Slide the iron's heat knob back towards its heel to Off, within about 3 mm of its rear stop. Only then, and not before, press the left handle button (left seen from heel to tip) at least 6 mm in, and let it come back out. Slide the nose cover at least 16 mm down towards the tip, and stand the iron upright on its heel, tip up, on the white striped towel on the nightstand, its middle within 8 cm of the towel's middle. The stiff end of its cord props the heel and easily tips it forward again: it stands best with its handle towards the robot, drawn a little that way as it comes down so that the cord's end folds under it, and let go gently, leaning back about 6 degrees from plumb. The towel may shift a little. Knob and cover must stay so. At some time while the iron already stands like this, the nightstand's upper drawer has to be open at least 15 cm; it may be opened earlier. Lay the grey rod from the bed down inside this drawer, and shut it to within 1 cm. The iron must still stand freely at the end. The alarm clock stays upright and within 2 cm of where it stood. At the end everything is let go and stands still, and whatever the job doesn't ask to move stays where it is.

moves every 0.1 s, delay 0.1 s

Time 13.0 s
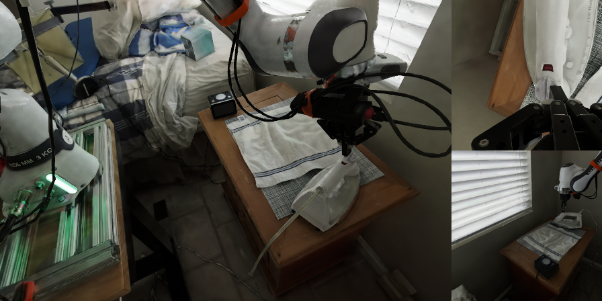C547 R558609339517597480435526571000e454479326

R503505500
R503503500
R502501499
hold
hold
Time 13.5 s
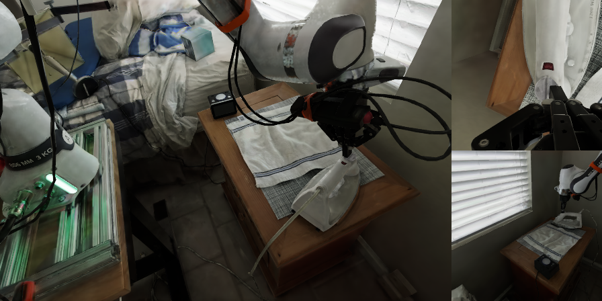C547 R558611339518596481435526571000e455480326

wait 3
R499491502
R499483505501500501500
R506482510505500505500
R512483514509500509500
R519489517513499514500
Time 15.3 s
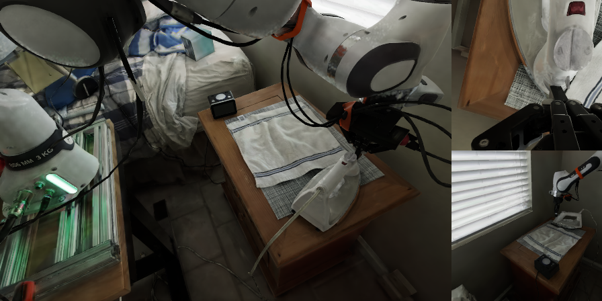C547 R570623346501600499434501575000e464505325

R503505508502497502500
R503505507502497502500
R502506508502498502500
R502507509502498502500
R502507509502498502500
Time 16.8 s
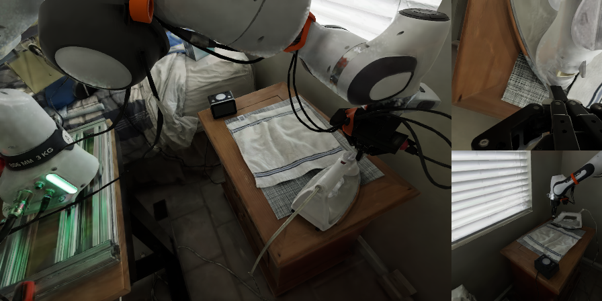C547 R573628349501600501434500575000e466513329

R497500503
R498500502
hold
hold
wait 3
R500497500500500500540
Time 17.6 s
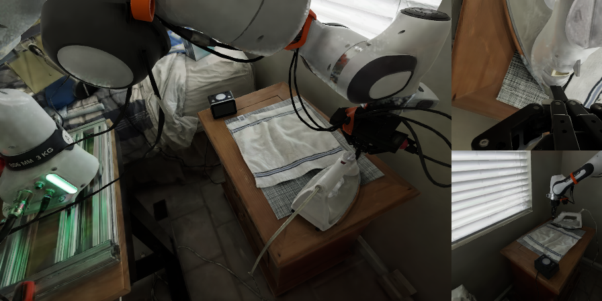C547 R573628350499600501433499574001e466513329

R500494501500500500540
R501486502500500500540
R503479502499500499540
R500471503494502496532
R496465505488504493523
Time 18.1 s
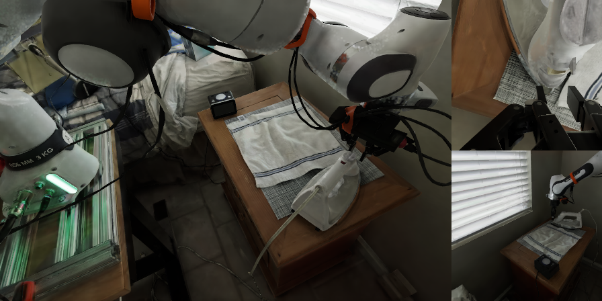C547 R573627351499600501432499574039e465511331

R488463506480506489514
R482464505474507486500
R476467503471508483500
R472469499470509482500
R471472493470509481500
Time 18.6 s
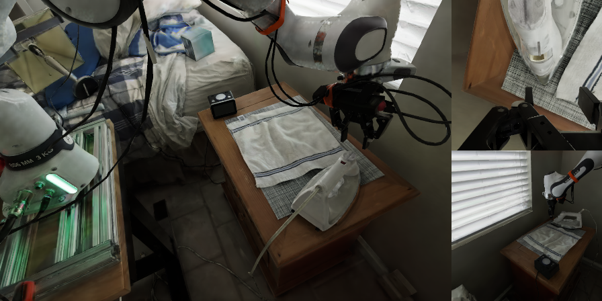C547 R568618355513594468441533574053e463498344

R471475490471508481500
R473478487472508481500
R473481484472508481500
R474484482472508481500
R476486481472508481500
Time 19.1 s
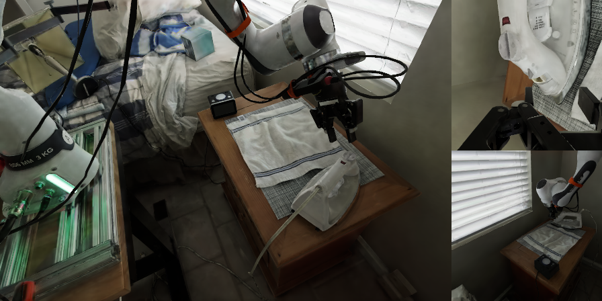C547 R559614352524571434458569559053e458492361

R478488481472507481500
R480492481472507481500
R482496481472506481500
R484500481472506481500
R488501483472505481500
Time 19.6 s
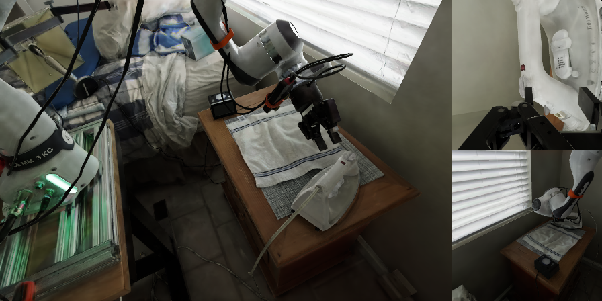C547 R550612346526541413476590536053e455498374

R491502485472505481500
R495502487475503482500
R498503490478502484500
R502503492485501488500
R505502495489500490500
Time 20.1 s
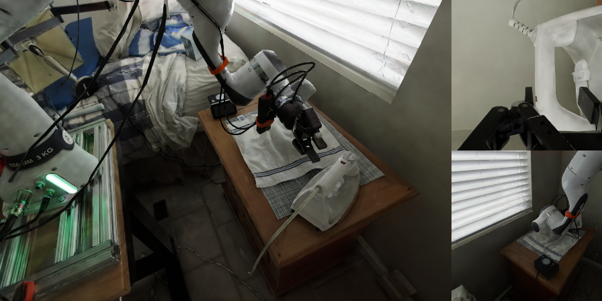C547 R543612341524508403493600506053e453513383

R507501497494500493500
R508500498497500495500
R507501499499499496500
R506501498500499497500
R504501498
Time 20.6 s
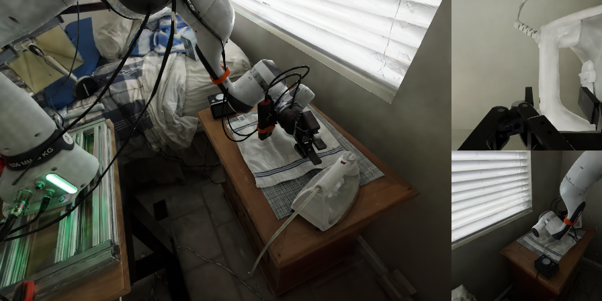C547 R544612340524502403497600501053e453520384

R504502498
R503502498
R503502498
R502502498
R502501498
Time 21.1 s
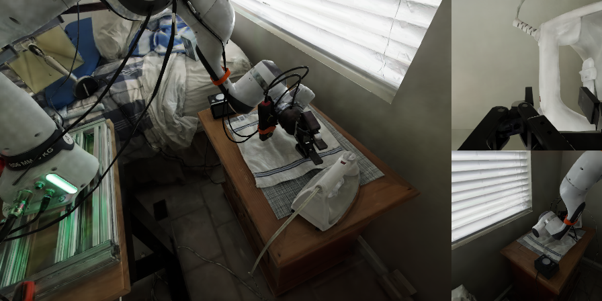C547 R545612340525501403499600501053e453521384

hold
hold
R499501501
R499501502
R499501501
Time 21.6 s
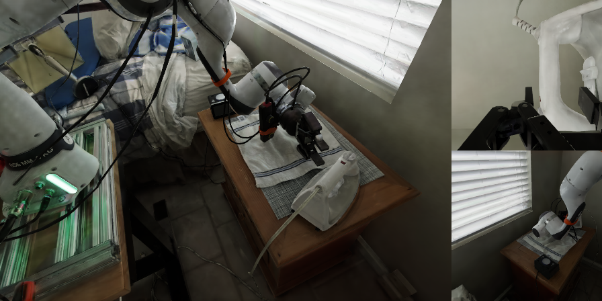C547 R545612340525501403500600501053e453521383

hold
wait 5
R500499497
R501499494
R503499486
R504499479499501500500
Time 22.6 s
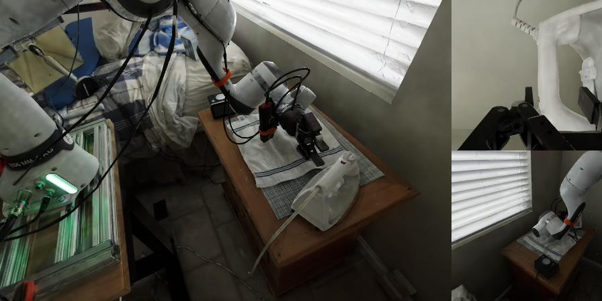C547 R545612339524501403499600501053e454521382

R506500472
R507500467
R508501468
R508503470
R506503476
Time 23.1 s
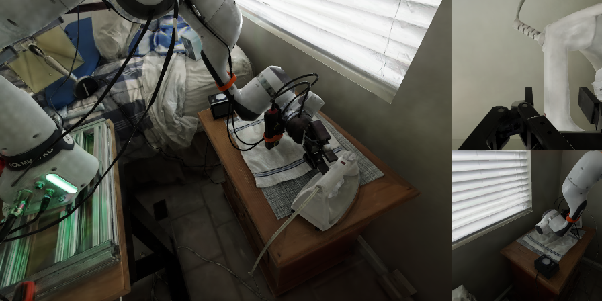C547 R548612327522500402500600500053e456521379

R505503482
R503503489
R502503494
R501503497
R501503498
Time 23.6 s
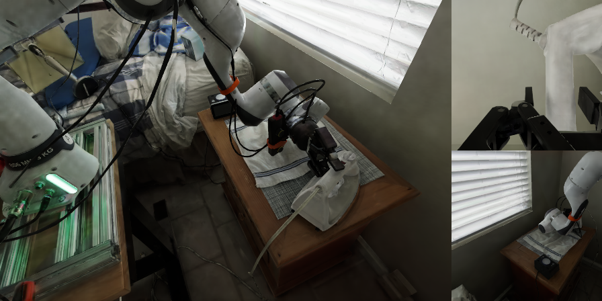C547 R549612324522500402499600500053e457521377

hold
hold
R500498501
R499498502
R499498502
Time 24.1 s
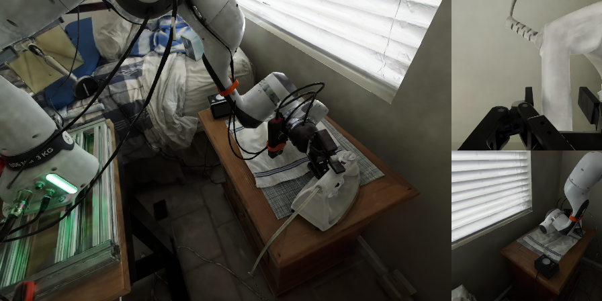C547 R549613323524500403499600500053e457521378

hold
hold
hold
hold
hold
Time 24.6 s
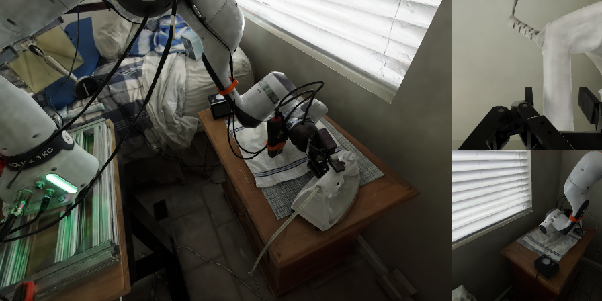C547 R549612324524500403500600500053e457520378

hold
hold
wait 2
R500501499500501500460
R500501499500501500460
R500501499500501500460
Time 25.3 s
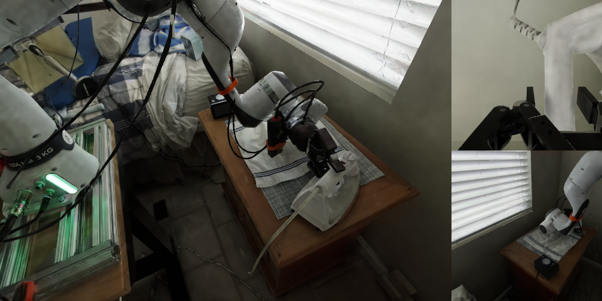C547 R549612324524500403500600500041e457520378

R500501499500501500460
R500501500500501500469
R500499499500501500472
R500497499500501500472
R500494499500501500472
R500486499
R500478500
R500468501500501499490
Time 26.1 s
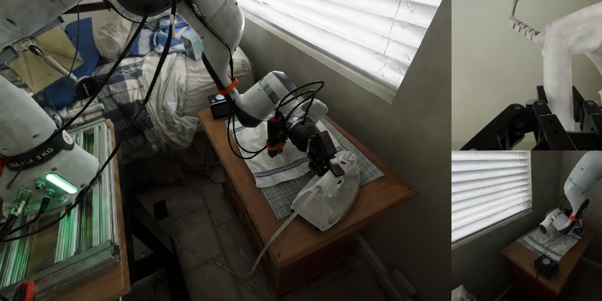C547 R549612323524501403500600501029e457518378

R500459502
R500454506501501494490
R499453509502502491490
R498457515504502486490
R498462519506503483490
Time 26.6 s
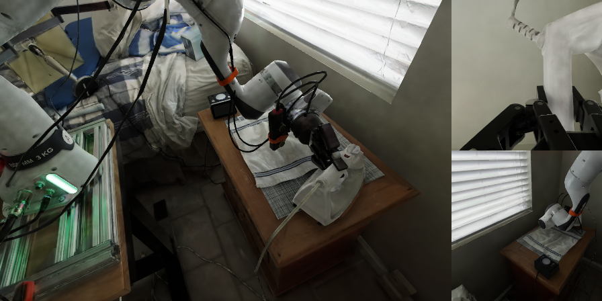C547 R549605325521505402506600506029e456513378

R497467522507503480490
R497471523508504477490
R498473524508504476490
R498473524508505475490
R500474524509505475490
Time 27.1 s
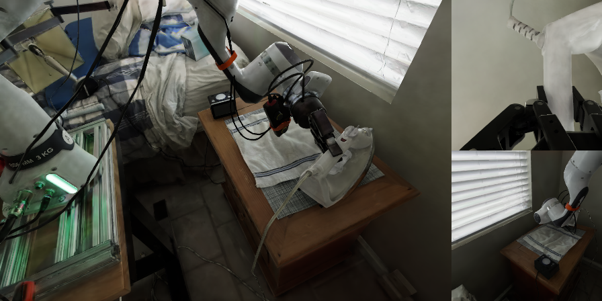C547 R548602332518513402531593518029e455507379

R501473524509505474490
R502473524509505474490
R503473524509505474490
R503474525509505474490
R503474525509504473490
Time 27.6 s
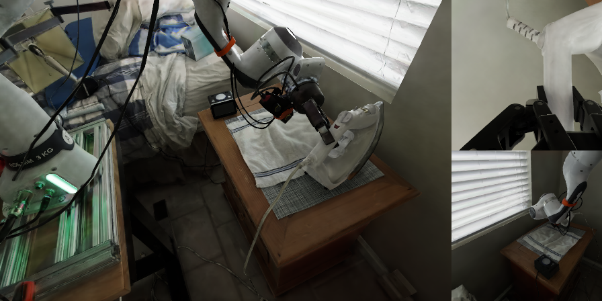C547 R548600341516522404558577527029e453503381

R503475525510504473490
R502475525510504473490
R501474524510505473490
R500473524510505474490
R500473524510505474490
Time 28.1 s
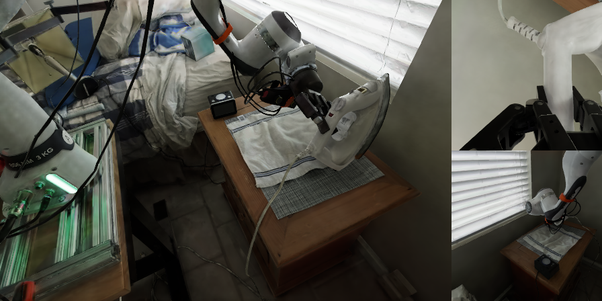C547 R549598349517531407580551532029e451499382

R500473524510505473490
R500474524510505473490
R500474524510505473490
R500474524510505473490
R500473524510505473490
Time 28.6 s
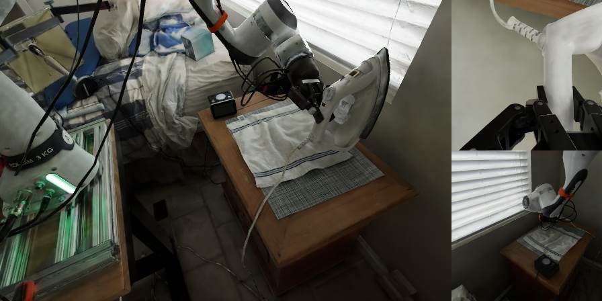C547 R549596358521539410593520531029e448494384

R500473524510504473490
R501473522510504473490
R501474516507503479490
R501474513506503481490
R502475511505503482490
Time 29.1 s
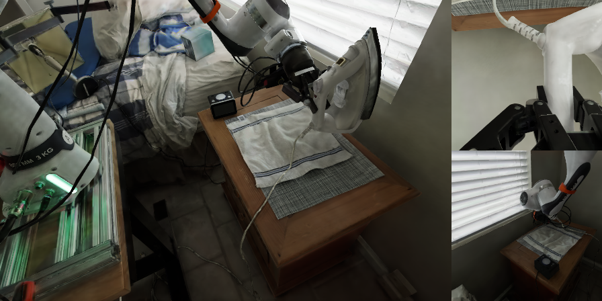C547 R548595366527544414596492526029e446490385

R502475510505502483490
R503476509503502486490
R503475509503501487490
R503475509503501486490
R503475509503501486490e483487511
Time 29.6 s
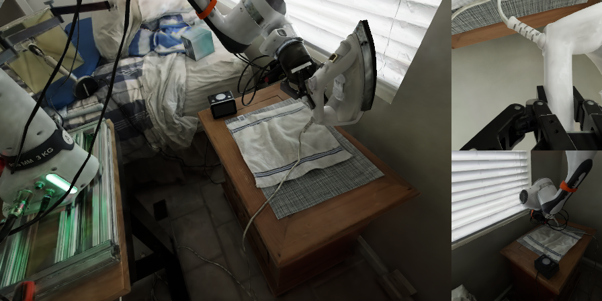C547 R548594369530546417595478522029e444488386

R503475507502501488490e483489512
R502475506501501489490
R502476505500500492490
R503478503499500493490
R504478502499499495490
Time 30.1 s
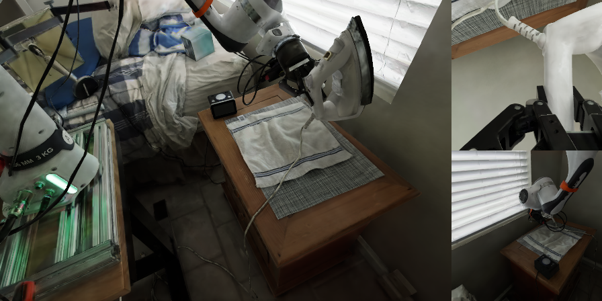C547 R548593371532547418593470519029e441487388

R505478501499499495490
R505478501499499495490
R504479502499499496490
R502485502499499497490
R501492501
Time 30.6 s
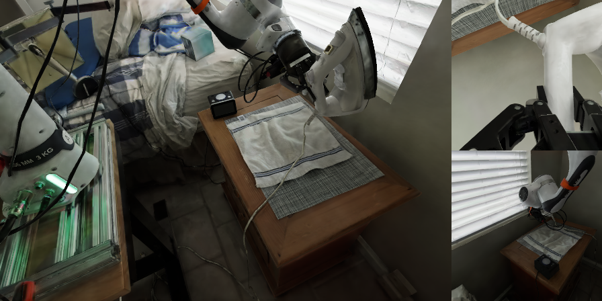C547 R549588372534546418592466519029e440485389

R500498499
R501501498
R502502498
R502501499
R503501500
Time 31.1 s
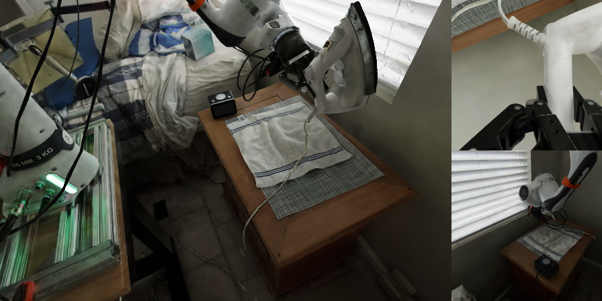C547 R548587371535545417592466520029e439484389

R503501501
R502501501
R502501501
R502501501
R502502501
R501505501
R500508502
R497518503500500501490
R494526505
R488533508500500503490e498521516
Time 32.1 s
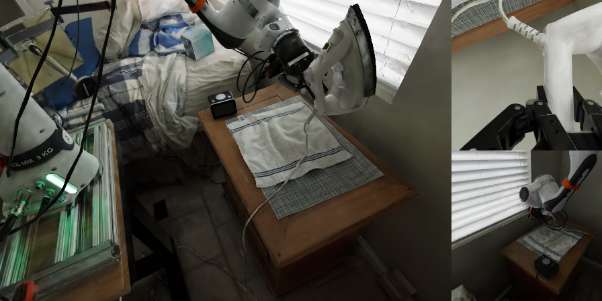C547 R548590371535544417592467521029e439485390

R484537509500500503490e496523518
R478535510499501505490
R474531511498501506490
R471527508498501507490
R468524505498502508490e488510516
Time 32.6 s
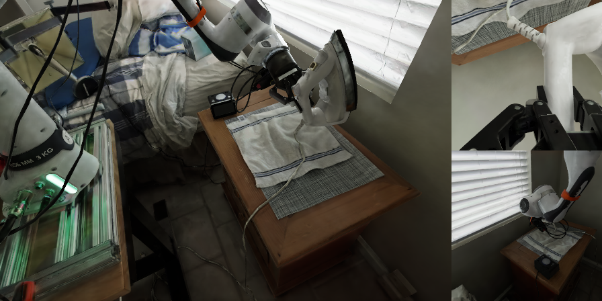C547 R540603375534545417593472523029e438491395

R466523501498503510490e487509515
R465523498498502511490
R468522496498502510490
R471522495498501509490
R478516494499502508490
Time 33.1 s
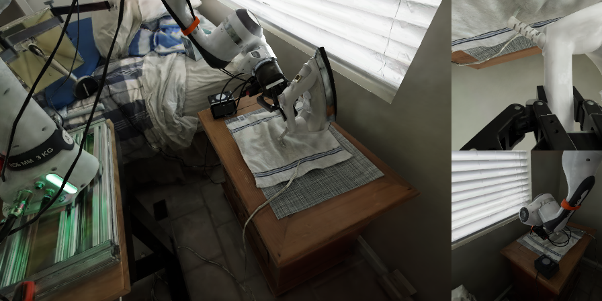C547 R531610377530545416595479522029e435494398

R480516495499502507490e490508511
R482516495500502507490e490509512
R484514496500501506490
R486514497499501505490
R487513496499501505490
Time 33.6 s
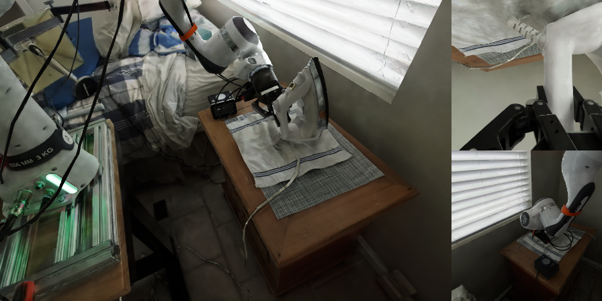C547 R528615377528546416596483522029e434497401

R488513496500501505490
R490510495500501505490e491508509
R490511496500502504490e490509510
R490511496500502504490
R489512497500501504490
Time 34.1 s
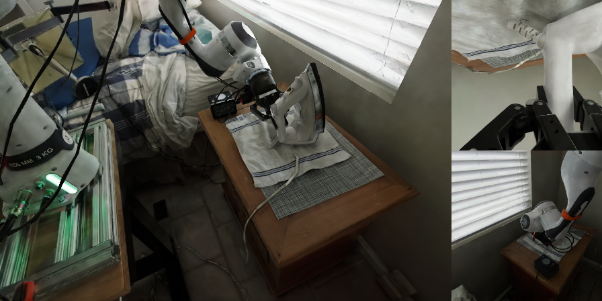C547 R526617377527546415596484522029e432499402

R491511497500501504490
R492509496500501504490e493508507
R493506496500502504490e493507507
R494505496500501503490
R494504497500501503490
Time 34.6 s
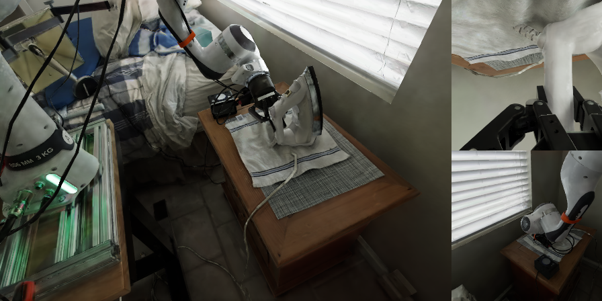C547 R525619377527546415596485522029e431501404

R494505497500501503490
R495504496500501503490
R496503496
R498501497
R498501498
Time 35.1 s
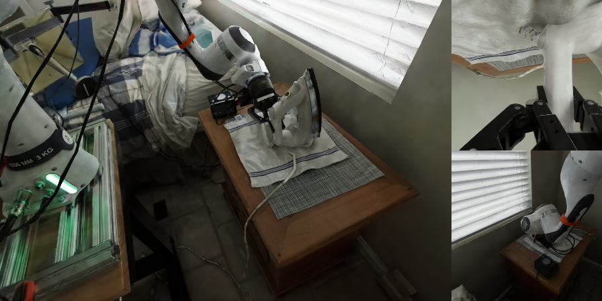C547 R524620376525547415597487522029e430502405

R498501498
R498501498
R498501499
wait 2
R499500500500500500531
R499500500500500500531
R499500500500500500531
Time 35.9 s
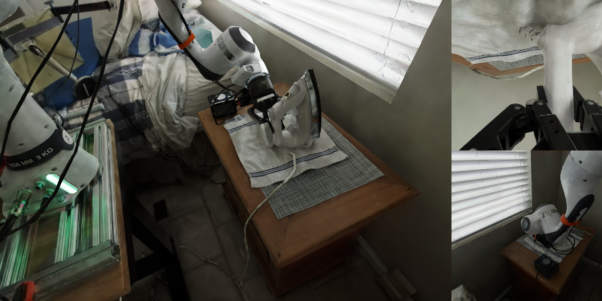C547 R524620376525546415597488522037e430502405

R498502501501500500523
R496504502501501501514
R497504502501501501505e495504504
R496501507504500501500e493497504
R496497511506499502500
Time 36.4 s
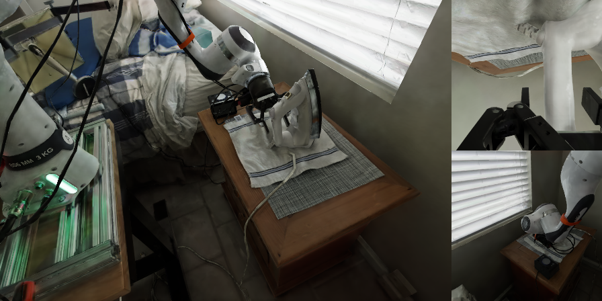C547 R524620376524547415597487520060e429501405

R495491519507498502500
R493486524508498503500
R488480526508497505500
R483477527507495506500
R468476515501488511500
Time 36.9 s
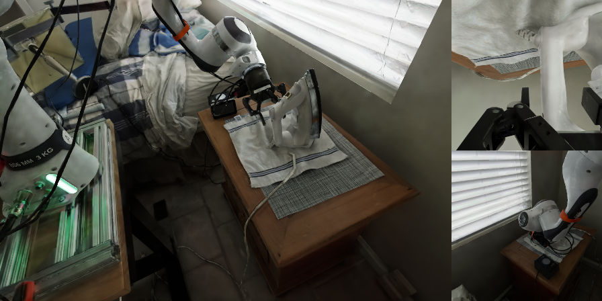C547 R522615384526553419597487522060e424495406

R454475504495482515500
R445479494490476518500
R442483489487472520500
R445491486486471520500
R449497485486471521500
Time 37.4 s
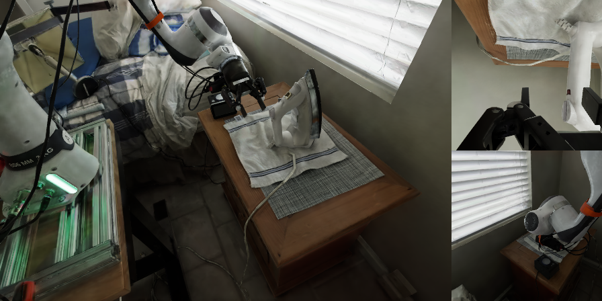C547 R504609385537550421588509547060e413483406

R454503486486471521500
R458508487486471521500e473482497
R459511489486471521500e475485498
R460512491486470520500
R461512492486470520500
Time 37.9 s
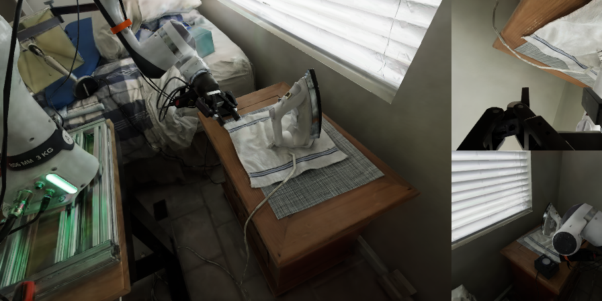C547 R485613380553546429558541570060e401477407

R461512492486470520500
R460512493485471520500
R460513493485471520500
R462515495485472520500
R463518495486472519500
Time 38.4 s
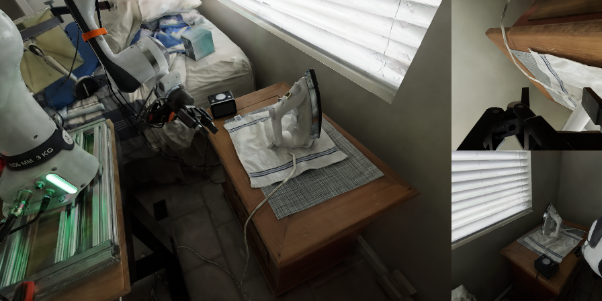C547 R471619377565548440523563575060e394476408

R467522496487474518500
R470526497487475517500
R476535497488478515500
R482543498489480513500
R491557499491484510500
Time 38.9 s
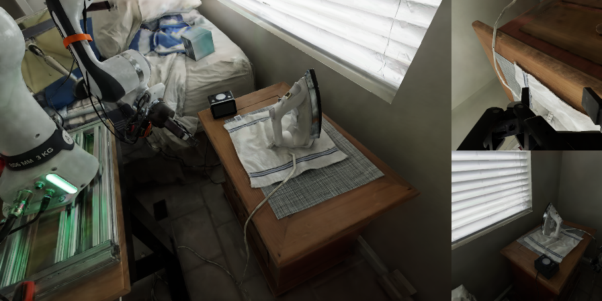C547 R458627374569554452488574567060e389481410

R499568500492487507500e506568529
R510583503495491504500e514586531
R516596503498495502500
R524599500500497502500
R529598497
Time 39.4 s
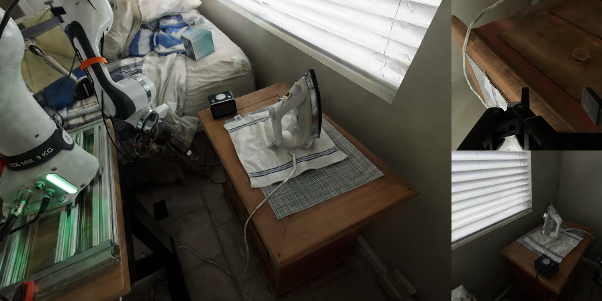C547 R458649374571554456478577559060e390500417

R535589494
R538580492
R539570491
R539562491e541559488
R537552490e540549486
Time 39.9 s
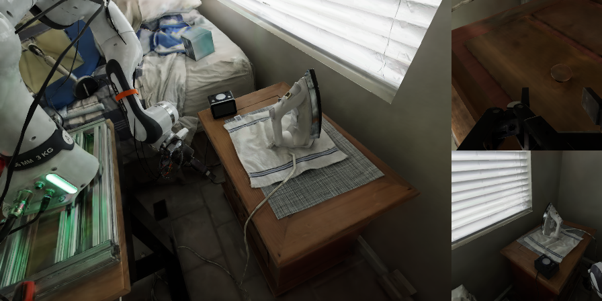C547 R469672370571554456477578558060e399525419

R535545489
R532538488
R530534489
R525530491e529526485
R520527493e529521485
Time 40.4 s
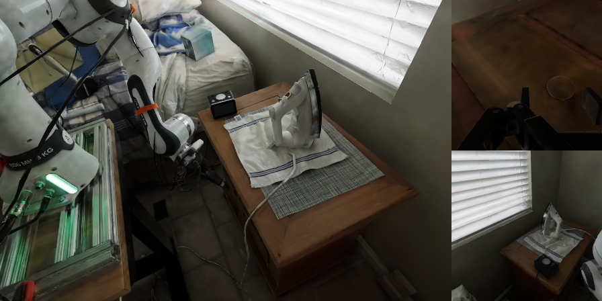C547 R480682365571555456476578558060e410536415

R517524494
R515521495
R510518498
R506515500e515510491
R504513501e512508493
